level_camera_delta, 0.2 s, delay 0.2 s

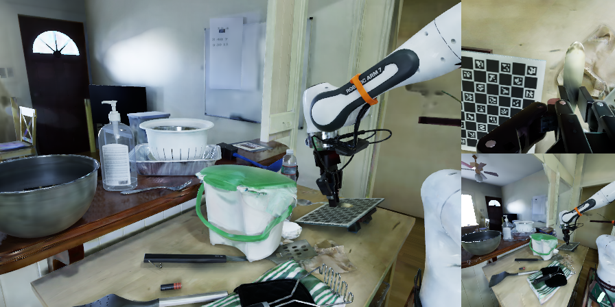R 316 375 816, 21 96 -18, -66 0 -75, 18. Camera 518, 1 27 96, 100 -2 0

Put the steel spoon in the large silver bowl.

R478435512505497509482
